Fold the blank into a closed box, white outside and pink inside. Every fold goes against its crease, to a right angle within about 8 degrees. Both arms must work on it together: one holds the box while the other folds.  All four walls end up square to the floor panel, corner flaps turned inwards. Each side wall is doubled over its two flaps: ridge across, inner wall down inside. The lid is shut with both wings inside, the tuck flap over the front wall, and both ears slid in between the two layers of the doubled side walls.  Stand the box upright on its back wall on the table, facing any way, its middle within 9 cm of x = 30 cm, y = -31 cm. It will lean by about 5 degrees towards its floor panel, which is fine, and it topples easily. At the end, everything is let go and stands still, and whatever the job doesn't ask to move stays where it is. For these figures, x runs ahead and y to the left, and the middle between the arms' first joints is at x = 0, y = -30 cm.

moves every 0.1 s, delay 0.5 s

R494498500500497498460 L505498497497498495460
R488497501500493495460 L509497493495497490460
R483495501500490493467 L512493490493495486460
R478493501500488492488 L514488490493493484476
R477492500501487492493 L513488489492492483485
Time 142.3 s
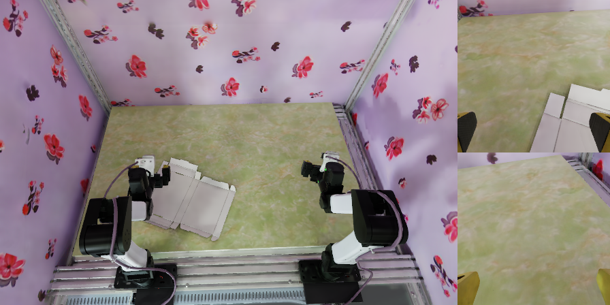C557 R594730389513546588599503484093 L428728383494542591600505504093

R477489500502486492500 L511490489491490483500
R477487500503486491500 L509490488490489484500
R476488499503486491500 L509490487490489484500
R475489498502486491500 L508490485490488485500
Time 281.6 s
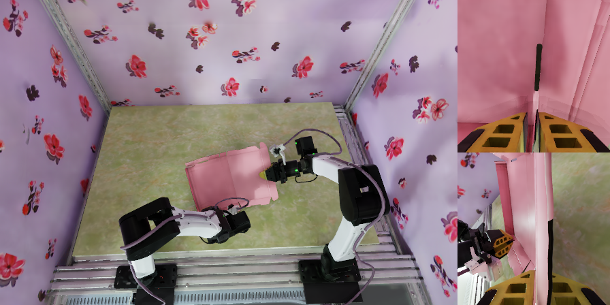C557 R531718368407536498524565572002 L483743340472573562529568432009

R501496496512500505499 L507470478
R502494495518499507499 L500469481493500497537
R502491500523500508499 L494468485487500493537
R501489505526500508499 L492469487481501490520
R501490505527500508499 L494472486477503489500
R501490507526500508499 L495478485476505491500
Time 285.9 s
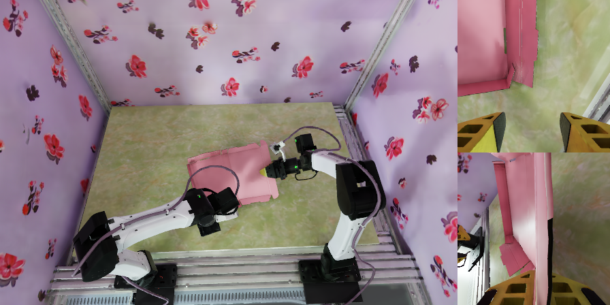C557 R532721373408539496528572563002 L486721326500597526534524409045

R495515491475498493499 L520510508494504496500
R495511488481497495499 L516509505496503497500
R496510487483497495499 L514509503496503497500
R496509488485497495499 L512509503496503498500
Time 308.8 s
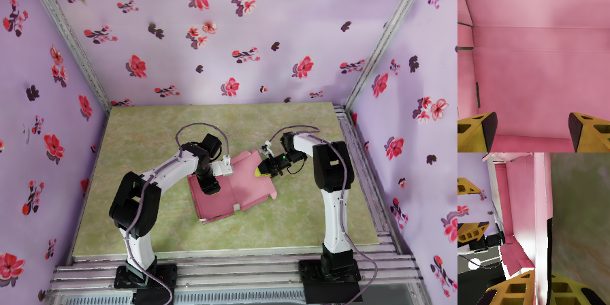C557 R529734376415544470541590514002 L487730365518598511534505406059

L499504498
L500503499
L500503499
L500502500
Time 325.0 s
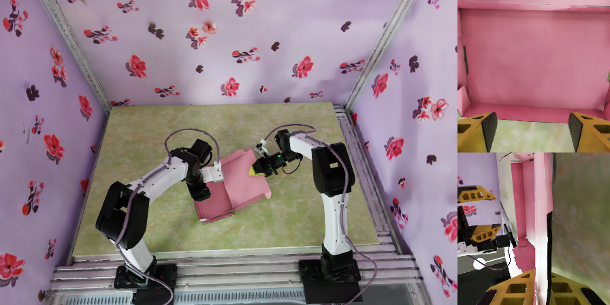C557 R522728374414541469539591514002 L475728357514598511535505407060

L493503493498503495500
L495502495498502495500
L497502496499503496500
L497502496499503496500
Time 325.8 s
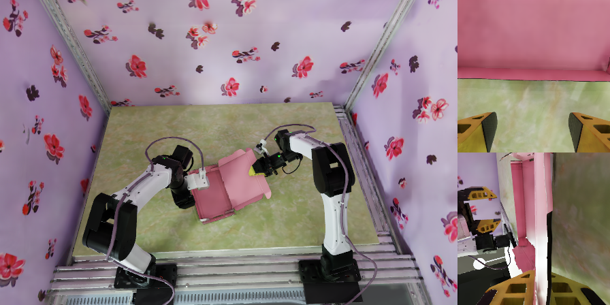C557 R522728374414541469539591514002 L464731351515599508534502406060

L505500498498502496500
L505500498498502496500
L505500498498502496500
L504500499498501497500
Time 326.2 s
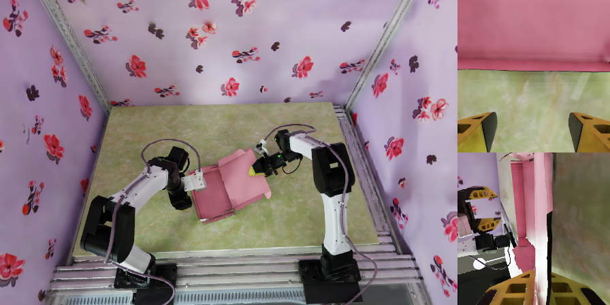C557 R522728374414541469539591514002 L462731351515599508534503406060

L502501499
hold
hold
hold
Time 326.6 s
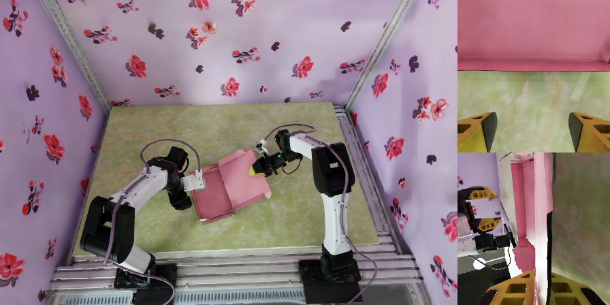C557 R522728374414541469539591514002 L463731350517598508532502405060

hold
L501510501
L503517500500500502500
L503523499
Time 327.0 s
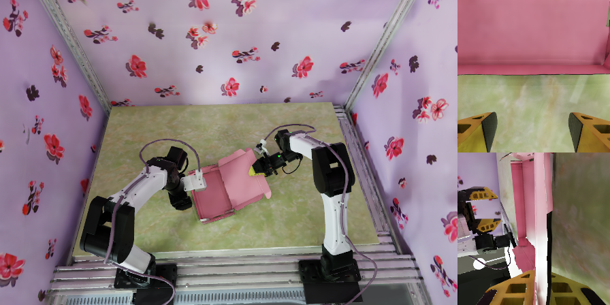C557 R522728374414541469539591514002 L463731350519598507532500405060

L502520497
L502518498499499503500
L503516499
L503517498499499503500
L501517496498499504500
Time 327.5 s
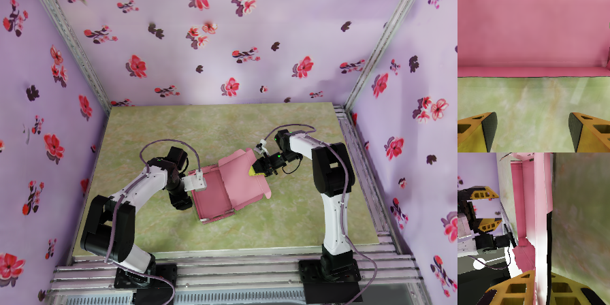C557 R522728374414541469539591514002 L463734351519598507532501405060

L501516497499499504500
L500516497499499504500
L500516496499498504500
L499514497499498504500
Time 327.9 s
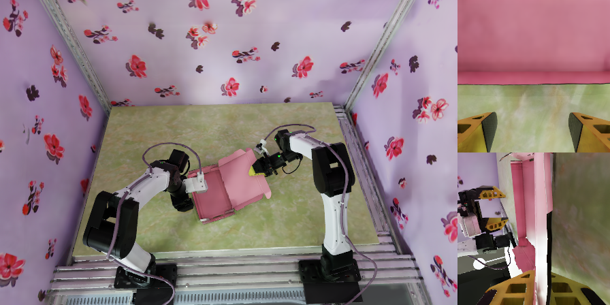C557 R522728374414541469539591514002 L464737351519598507531500405060

L498510497499498504500
L497508497499498504500
L497507496499498504500
L497507496499498504500
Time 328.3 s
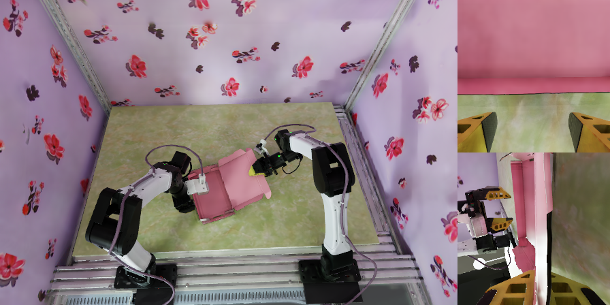C557 R522728374414541469539591514002 L465740351519598506531500405060

L497508496499498504500
L497507496499499504500
L497505498499499503500
L498502499
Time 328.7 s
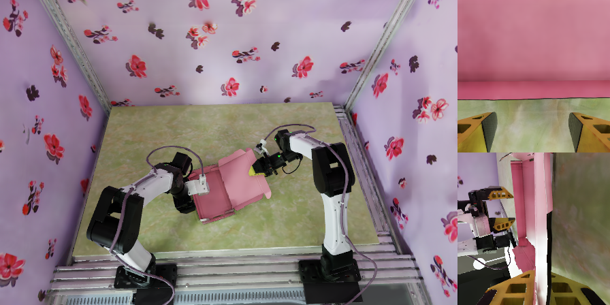C557 R522728374414541469539591514002 L465741351519598506531500405060

hold
hold
hold
L504499501
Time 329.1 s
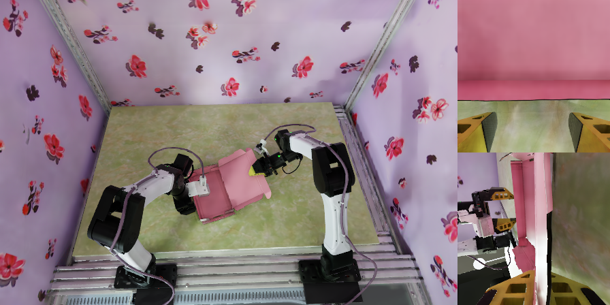C557 R522728374414541469539591514002 L465743350516599505532500405060

L507499502
L509499503
L508498505
L508496508
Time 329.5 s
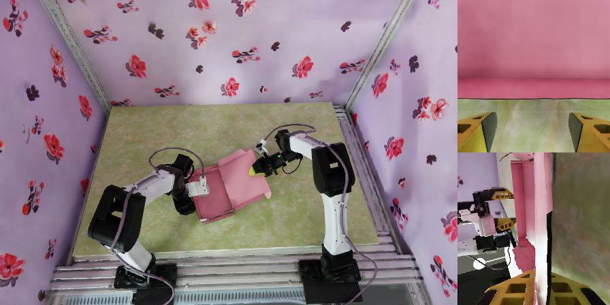C557 R522728374414541469539591514002 L465743350515599505533500405060

L508495510
L509494511503500499500
L511493512503500498500
L509492513504500498500
L508491512503500498500
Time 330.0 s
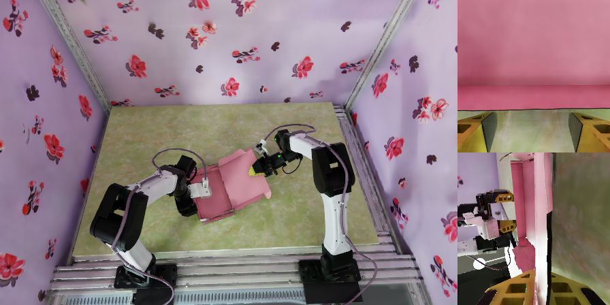C557 R522728374414541469539591514002 L466744349515599503532498405060

L506492511503500498500
L506492511503500498500
L505492510503500499500
L505492510503500499500
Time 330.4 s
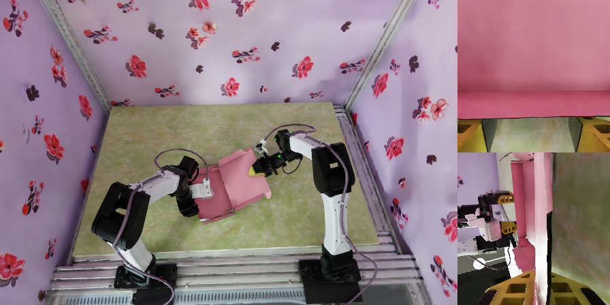C557 R522728374414541469539591514002 L468745349515599503532498405060

L505493508
L502496504
hold
hold
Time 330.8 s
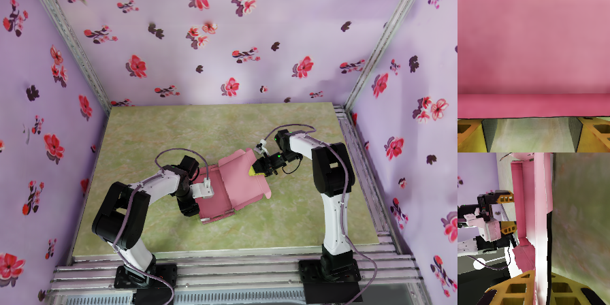C557 R522728374414541469539591514002 L468744349515599504532499405060

hold
L493499498
L486498496
L488489486
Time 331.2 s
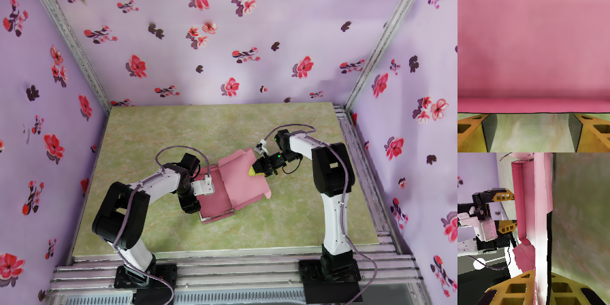C557 R522728374414541469539591514002 L469743351516599506532501405060

L491480476499500502500
L494473466498501503500
L495472460497500504500
L501481453499499506500
L505488450503498508500
L502496458503497508500
L500499460505495509500
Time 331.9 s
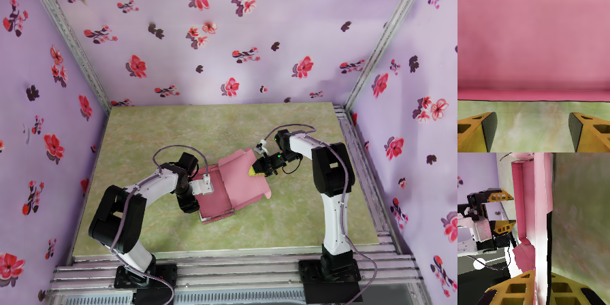C557 R522728374414541469539591514002 L468738350516598509532503405060

L500499463508493510500
L498499469507493509500
L507500485506493506500
L513503504506492505500
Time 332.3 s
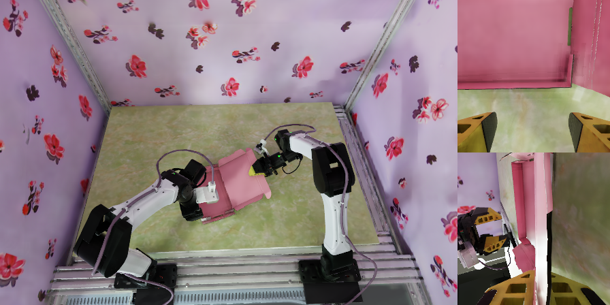C557 R522728374414541469539591514002 L475731337513599511527507404060

L520504511506493504500
L532501514506496502500
L535498517507496500500
L535497518507496499500
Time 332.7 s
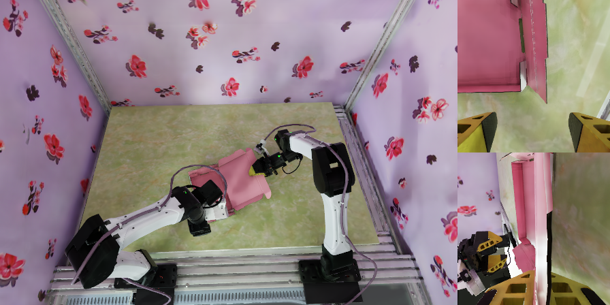C557 R522728374414541469539591514002 L480730328507598517527515405060

L525498514507497499500
L512506510505497500500
L503511508504498500500
L500515507503498500500
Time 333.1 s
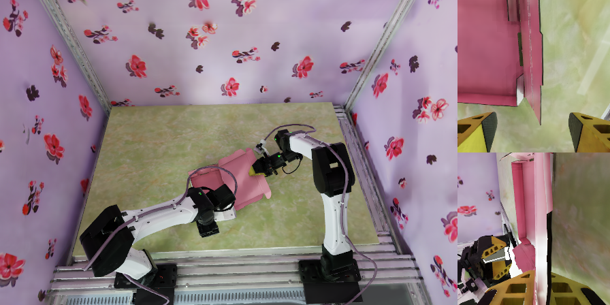C557 R522728374414541469539591514002 L488732330500598519529518406060

L499512505503498500500
L496514504
L493515502
L493517501
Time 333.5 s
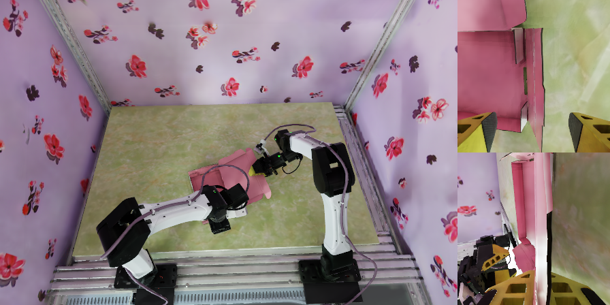C557 R522728374414541469539591514002 L494733332500597523530521407060

L492518501
L493517502
L493516502
L493513502
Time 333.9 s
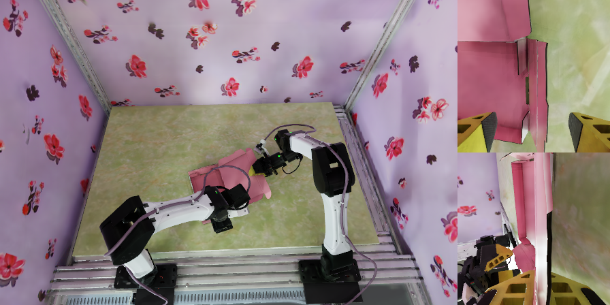C557 R522728374414541469539591514002 L496734334502597524531522408060

L493510502
L492508501
L492508501
L491508501
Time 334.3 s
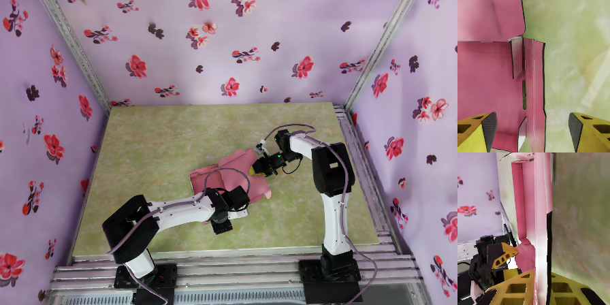C557 R522728374414541469539591514002 L496738334501597524531522408060

L491508501
L492506501
L496503501
L499501501
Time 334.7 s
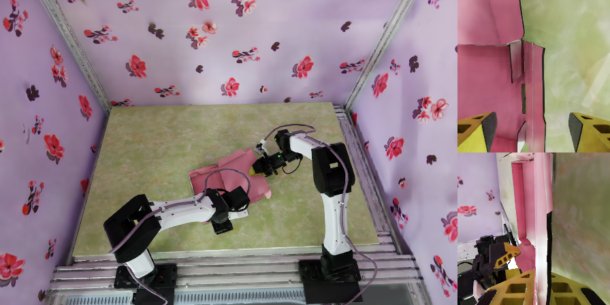C557 R522728374414541469539591514002 L496738334502597524531523408060

hold
hold
hold
hold
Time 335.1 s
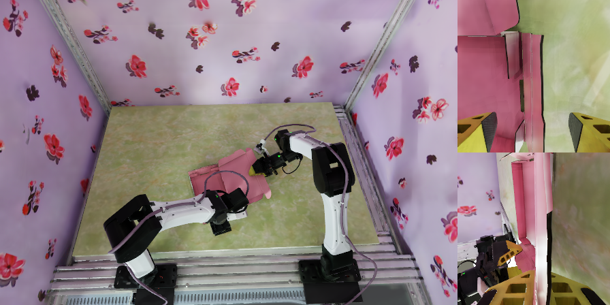C557 R522728374414541469539591514002 L494740334500597525531524408060

L497501507
L495500514
L495500514
L497499513497502498500
L500498512493503497500
L502498512490504495500
L505497511489504494500
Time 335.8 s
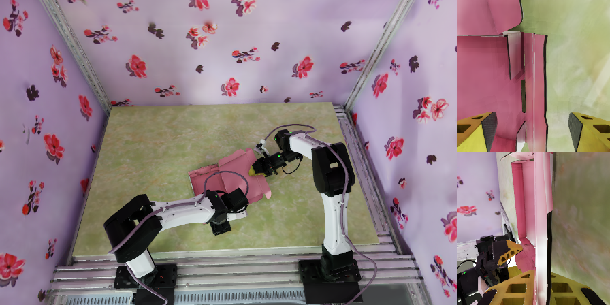C557 R522728374414541469539591514002 L493740335499597525532524408060

L509494507491505494500
L510493504490505494494
L508494503488505494494
L505495503486504494500
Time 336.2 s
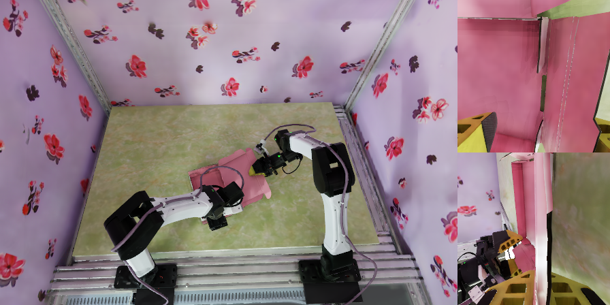C557 R522728374414541469539591514002 L489742340498597522535522409060

L504495503486504494500
L505494501490504494500
L505493501494504496500
L505492501497504497500
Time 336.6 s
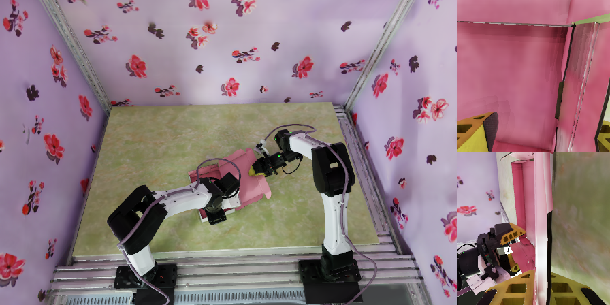C557 R522728374414541469539591514002 L490742343502599515535514407054

L505492502497503497500
L504492502497503497500
L504492502498502497500
L504493501499502498500
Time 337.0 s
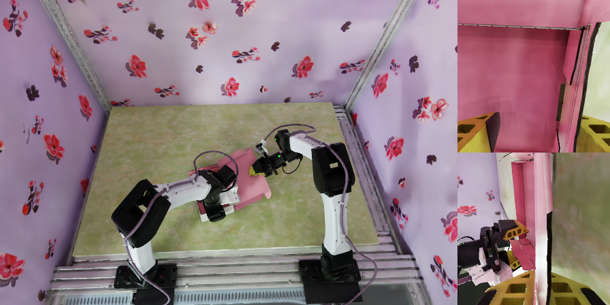C557 R522728374414541469539591514002 L490743343506600505535503406054

L505495502
L504496501
L503498501
L502499501
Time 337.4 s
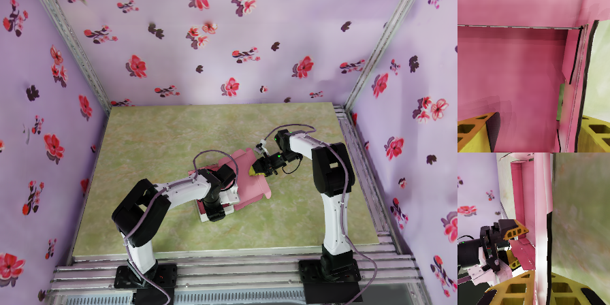C557 R522728374414541469539591514002 L490743343506600503533501406054

L502499501
hold
hold
hold
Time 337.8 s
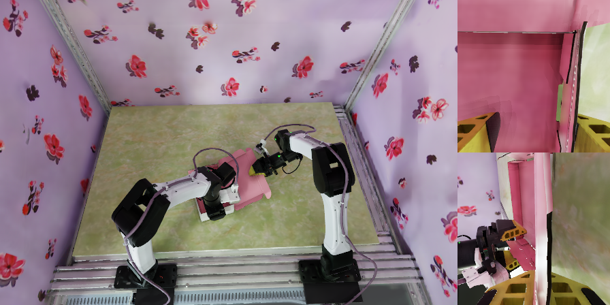C557 R522728374414541469539591514002 L491741343507600503532501405054

L502500498
L503500495
L503503494
L502506495
L500508495
L501511495
L500514495
L500515494
L500514494
L499512494
L499511494
L498511494
L498511494
